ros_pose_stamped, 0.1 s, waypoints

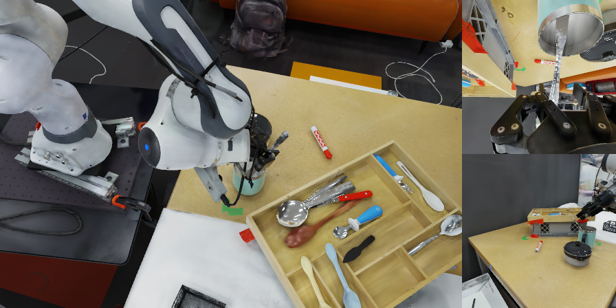R 510 -1 176, 62 49 -61, -62 79 0, 55. Camera 472 -446 846, -6 52 -85, 99 12 0
pose: {position: {x: 0.5100, y: -0.0009, z: 0.1761}, orientation: {x: -0.293, y: 0.849, z: 0.143, w: 0.415}}
gripper: {position: 0.0548}

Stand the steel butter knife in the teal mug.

pose: {position: {x: 0.4752, y: -0.0247, z: 0.2414}, orientation: {x: -0.297, y: 0.851, z: 0.145, w: 0.408}}
gripper: {position: 0.0886}
